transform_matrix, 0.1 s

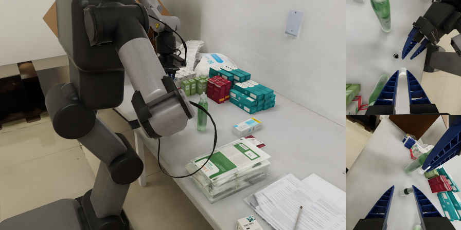R 244 -19 79, 36 80 -47, 82 -2 58, 50. L 274 31 148, -14 -31 -94, -96 -18 21, 21. Camera -270 -960 708, 42 74 -53, 87 -50 0
right matrix: -0.452 0.817 0.358 0.244 0.593 -0.024 0.804 -0.019 0.666 0.576 -0.474 0.079; gripper: 0.050
left matrix: 0.233 -0.962 -0.145 0.274 -0.933 -0.179 -0.313 0.031 0.275 0.208 -0.939 0.148; gripper: 0.021

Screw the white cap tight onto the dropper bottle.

right matrix: -0.115 0.850 0.515 0.243 0.506 -0.396 0.766 -0.040 0.855 0.349 -0.385 0.056
left matrix: 0.620 -0.784 -0.043 0.292 -0.783 -0.614 -0.097 -0.006 0.049 0.094 -0.994 0.128; gripper: 0.000
